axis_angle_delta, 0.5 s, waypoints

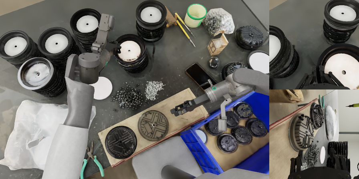R 327 -44 94, 3 92 -38, 15 38 91, 62. L 682 71 174, 62 -49 -61, -63 -78 -1, 8. Camera 267 159 790, 30 -12 -95, -41 -91 -1

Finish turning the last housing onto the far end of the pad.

right position: 4.0 -0.5 5.4; rotation: 0.39 0.85 -0.36 34.2; gripper: 6.2
left position: -5.1 0.3 4.1; rotation: -0.58 -0.81 0.09 21.7; gripper: 0.0
